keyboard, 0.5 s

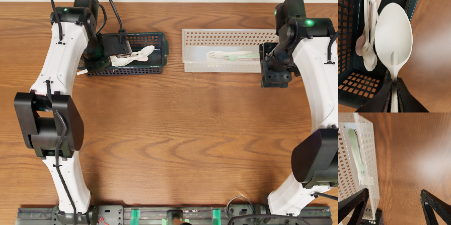R 276 711 359, 0 99 13, -1 13 -99, 69. L -190 766 415, 7 99 11, 32 8 -94, 8. Camera 888, 1 95 32, 100 -1 0

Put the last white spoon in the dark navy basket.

L> d20 f69 w45 e10 j3 x8
